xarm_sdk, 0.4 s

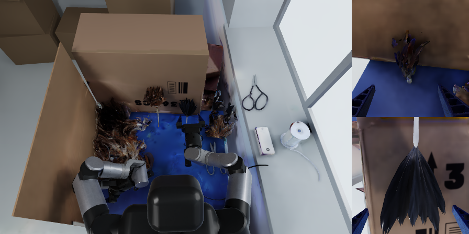R 642 -126 134, 97 2 -24, -2 100 0, 103. L 217 375 62, -22 84 -49, 97 22 -7, 79. Camera -28 -31 1312, 49 -1 -87, -4 -100 -1
right.set_servo_cartesian([642.3, -126.4, 134.2, 180.0, 76.3, -178.9])
right.set_gripper_position(847)
left.set_servo_cartesian([216.9, 374.9, 62.5, -171.8, -60.5, 95.5])
left.set_gripper_position(653)

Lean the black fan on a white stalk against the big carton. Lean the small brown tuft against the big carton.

right.set_servo_cartesian([597.6, -123.8, 141.4, 178.7, 75.7, -179.6])
left.set_servo_cartesian([228.3, 336.3, 83.2, -172.9, -60.3, 96.4])
left.set_gripper_position(849)
